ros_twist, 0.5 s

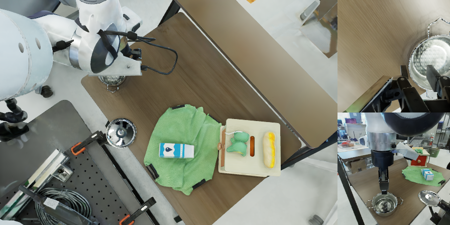R 531 281 59, -1 -1 -100, -85 53 0, 34. Camera 454 -92 832, 14 21 -97, 82 -57 0

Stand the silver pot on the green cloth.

twist: {linear: {x: -0.001, y: -0.001, z: -0.042}, angular: {x: 0.00, y: 0.00, z: 0.00}}
gripper: {position: 0.034}
